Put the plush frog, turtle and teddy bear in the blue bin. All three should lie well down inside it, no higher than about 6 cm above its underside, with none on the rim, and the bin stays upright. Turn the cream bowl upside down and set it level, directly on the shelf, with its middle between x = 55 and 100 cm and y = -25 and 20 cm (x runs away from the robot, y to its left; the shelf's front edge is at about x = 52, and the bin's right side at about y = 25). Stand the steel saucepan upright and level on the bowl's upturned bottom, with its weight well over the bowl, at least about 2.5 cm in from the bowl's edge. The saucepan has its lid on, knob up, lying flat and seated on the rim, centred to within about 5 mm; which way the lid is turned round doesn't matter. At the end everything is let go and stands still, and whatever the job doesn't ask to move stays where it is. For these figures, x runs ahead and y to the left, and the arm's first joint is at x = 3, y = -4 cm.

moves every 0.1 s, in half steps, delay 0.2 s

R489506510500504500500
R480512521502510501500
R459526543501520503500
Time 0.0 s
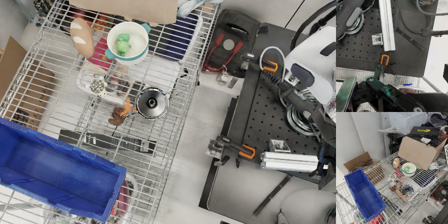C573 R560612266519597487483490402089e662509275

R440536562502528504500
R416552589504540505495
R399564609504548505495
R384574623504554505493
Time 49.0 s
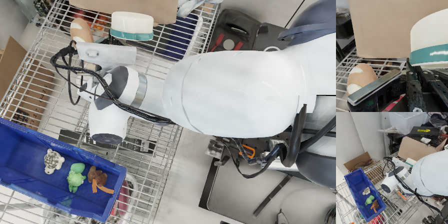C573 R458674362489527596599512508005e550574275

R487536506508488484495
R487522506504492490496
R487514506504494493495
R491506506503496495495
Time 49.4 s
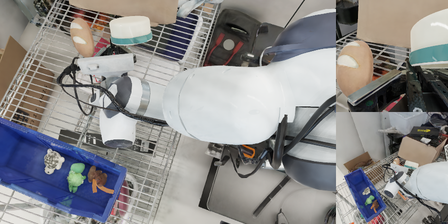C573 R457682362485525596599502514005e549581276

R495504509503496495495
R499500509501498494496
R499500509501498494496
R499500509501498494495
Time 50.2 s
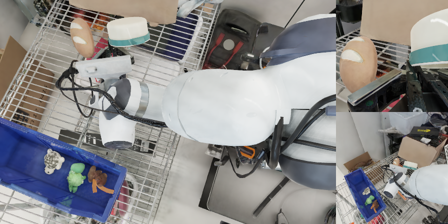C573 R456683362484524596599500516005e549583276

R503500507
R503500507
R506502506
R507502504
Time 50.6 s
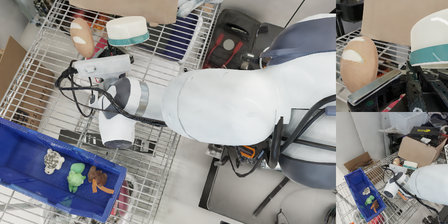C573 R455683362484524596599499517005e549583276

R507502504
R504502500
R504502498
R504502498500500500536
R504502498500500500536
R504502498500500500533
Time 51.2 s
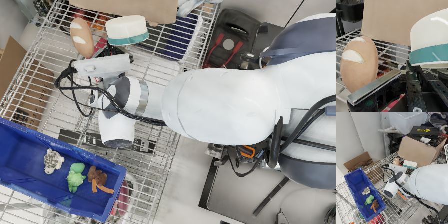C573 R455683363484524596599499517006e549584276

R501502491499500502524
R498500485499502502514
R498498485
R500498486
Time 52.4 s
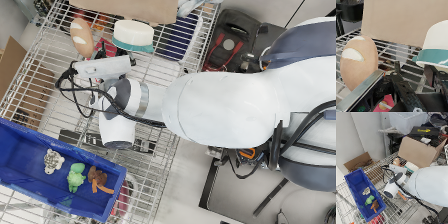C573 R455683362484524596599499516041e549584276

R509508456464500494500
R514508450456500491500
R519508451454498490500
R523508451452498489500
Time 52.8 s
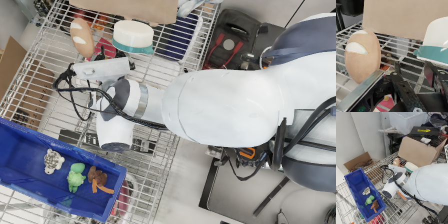C573 R455685357485534593599500516041e549580276

R526514450452498489500
R527518449452498489500
R526520446454498490500
R526518446456498491500
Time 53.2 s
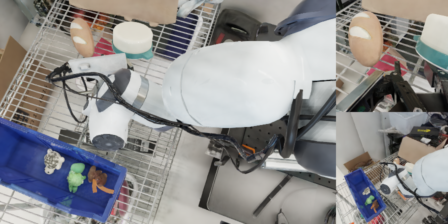C573 R456686349487553584599500516041e550571280

R526514443458498493500
R525508440460496492500
R526490436460504496500
R528476432458510500500
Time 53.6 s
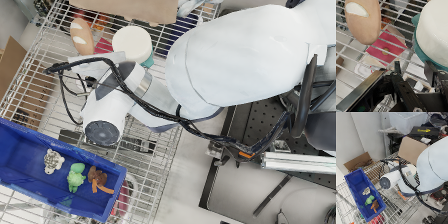C573 R457689342489569572599500515041e551564284

R525450445459526505500
R524428458460540511500
R534420472463550515500
R545420476463556515500
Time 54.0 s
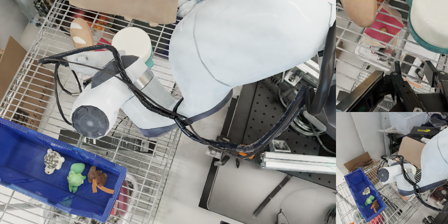C573 R458685333495581558600505502041e554557289

R563434473465558514500
R580444470467562515500
R595456465467564515500
R606464462468566518500
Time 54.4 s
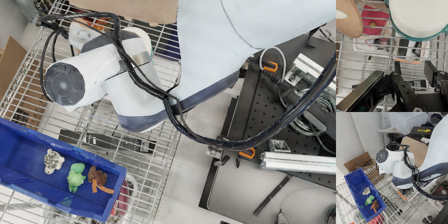C573 R462674329503591542596509472041e559547293

R610466462468566518500
R610464462470566519500
R610464462468566520500
R610462462468566520500
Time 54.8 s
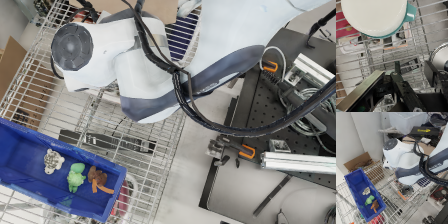C573 R475671323508597524581508442041e566537297

R609462464470566522500
R611462465471566520500
R585468477481548516500
R558476489491530511500
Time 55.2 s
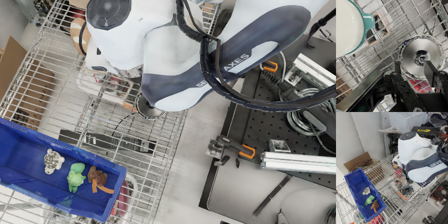C573 R488667317505600504557501418041e575527299

R533484497497516508500
R517490499501510506500
R511494502501508506500
R507496504501506506500
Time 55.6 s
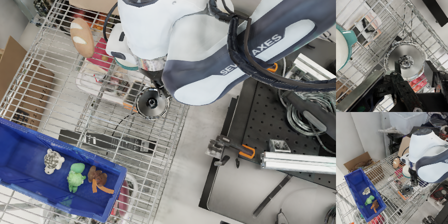C573 R494664315503600499549498413041e581522300

R509496505502504504500
R507494504
R503496502
R501496503
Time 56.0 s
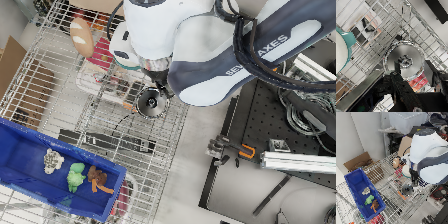C573 R495664315501600499547499412041e582521300

hold
hold
R498502503
R498504503
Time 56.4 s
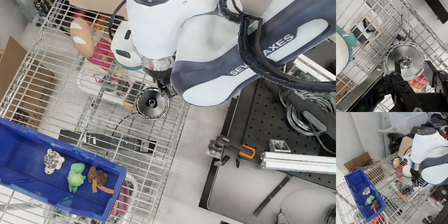C573 R495663315500600500546500411041e583521300

R498504503
R498502503
R498502503
R498502503
R499502502
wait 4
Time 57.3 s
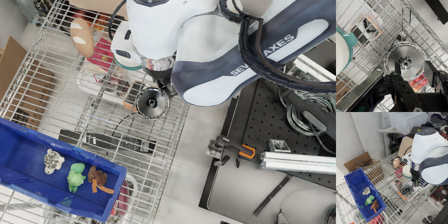C573 R495664316500600500547500412041e582521300

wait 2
R510518506
R524534515500502500500
R538554521
R548568525499504502500
R542582519
R531588515
R517586506
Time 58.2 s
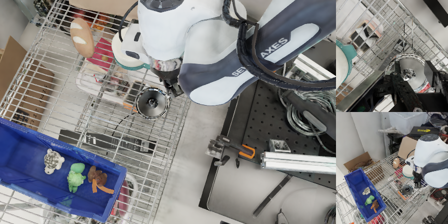C573 R501672319501600500545500411041e580524302

R506580501
R498566499
R493554500
R489532503
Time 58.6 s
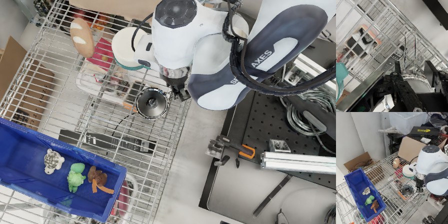C573 R504685320501600500545499411041e575529304

R489516503
R489506503
R489500503
R490500501
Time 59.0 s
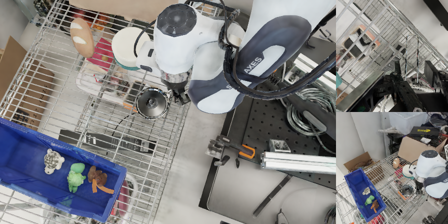C573 R504689320501600499545499411041e572532306

R492500502
R493502500502500501460
R496502500502500501460
R498502499500500500463
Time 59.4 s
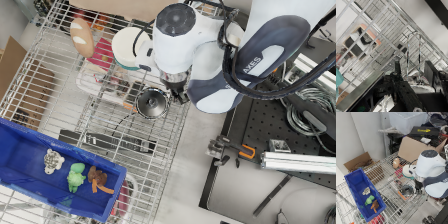C573 R503688320500600500545500411038e572532305

R500502500500500500473
R500500500500500500480
R500500500500500500480
R500500500500500500480
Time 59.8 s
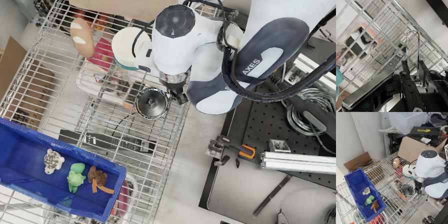C573 R503689320500600500545500411020e572532305

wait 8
R501476503
R500452504500502500490
R497418508500504500490
R500388512499506497490
R497376531499516497490
R494378548497526498490
R486406571495538497490
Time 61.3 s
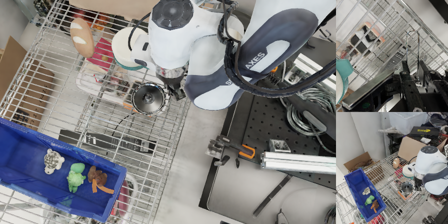C573 R500679323499600502543502410020e576528304

R480438589494546499490
R471466600494552499490
R465484603494554499490
R459498597492550497490
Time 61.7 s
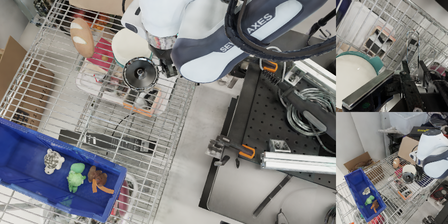C573 R497667336499600503523503403020e580525305

R456506590492544497490
R459512574492532497490
R465518561492524497490
R473524535491516499490
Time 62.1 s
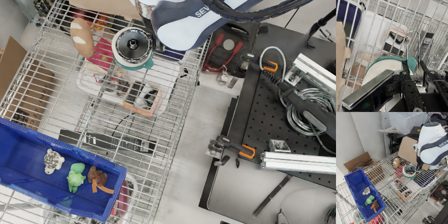C573 R492667352500600503501503400020e577529309

R482528517491510499490
R491528504491506499490
R495524497493504500490
R496514495493504500490
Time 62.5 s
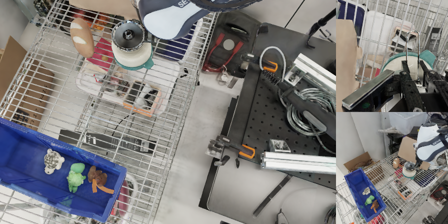C573 R489672357500600503496503400020e573534312

R496504495493504500490
R497504493493504500490
R498504492493504500490
R500504493493504500490
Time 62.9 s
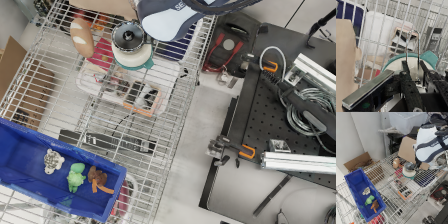C573 R488673358501600503496503400020e572536313

R500504493493504500490
R500502493493502500490
R501502494
R501502494
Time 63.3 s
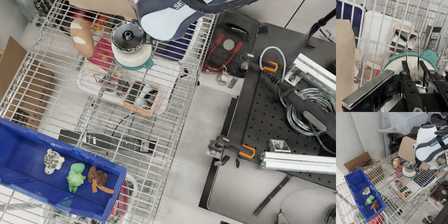C573 R488673357500600502493502400020e572536313

R501502494
R500502496
R500502496
R500502496
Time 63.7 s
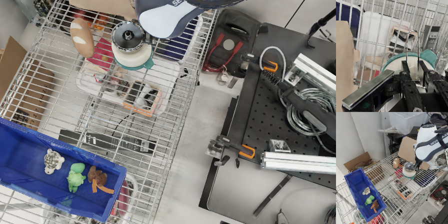C573 R488673357500600500493500400020e572536313

R502502497
R502502497
hold
hold
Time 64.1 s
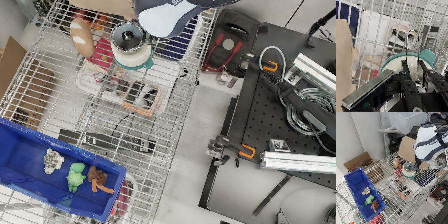C573 R488673357500600500494500400020e572536314

R503502499500500500520
R503502499500500500520
R503502499500500500520
R502498501502500501512
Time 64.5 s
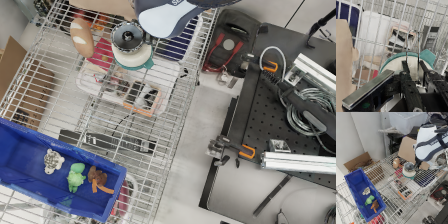C573 R488674356500600499494499400028e572537314

R499490506
R497486508
R497486508
R497486508
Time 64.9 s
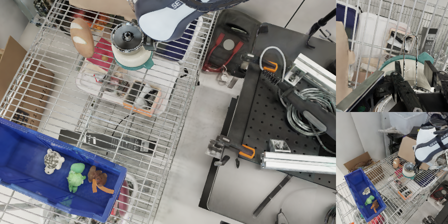C573 R489675356501600499494499400040e572537314

R499490506
R502494504
R503498502
R504500500
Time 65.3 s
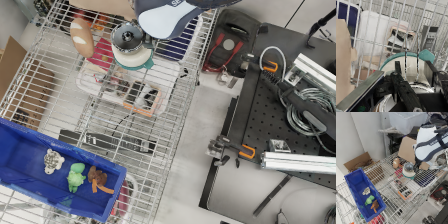C573 R488673357500600499494499400040e572537314

R506484499
R506466499
R507436497
R509414496
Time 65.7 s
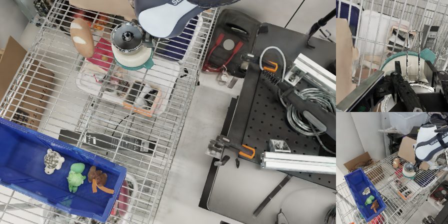C573 R487672357499600500494500400040e573535313

R516394493499500494524
R524384491499500494524
R530378490499500494540
R532378489499500494536
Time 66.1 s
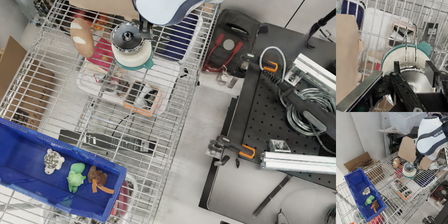C573 R487659358498600500494500400052e578529311

R530416490499500494527
R524454491499500494517
R520486491499500494507
R516504493
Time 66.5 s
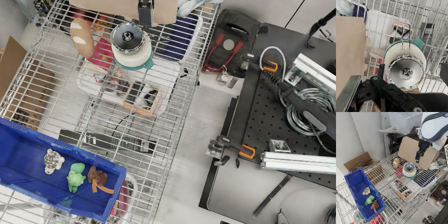C573 R489643357498600501494500400089e584523308

R512508496
R509504496
R504502498
hold
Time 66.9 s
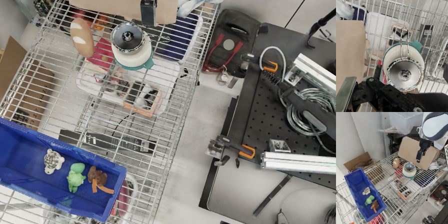C573 R490644357500600500494500400089e585522307

hold
hold
hold
R496498502
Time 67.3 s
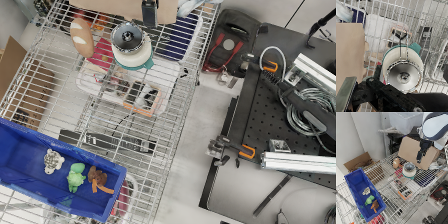C573 R491644356501600499494500400089e585522307

R496498502
R498498503
hold
hold
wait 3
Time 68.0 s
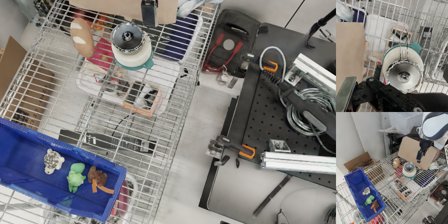C573 R491643357501600500494500400089e585522307

hold
hold
hold
hold
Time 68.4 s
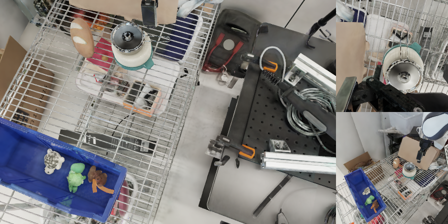C573 R491643357501600500494500400089e585522307

hold
hold
hold
hold
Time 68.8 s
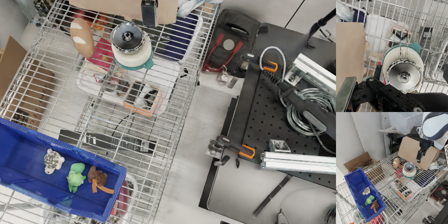C573 R491643357501600500494500400089e585522307

hold
hold
hold
hold
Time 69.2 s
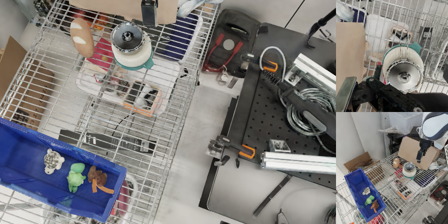C573 R491643357501600500494500400089e585522307

done
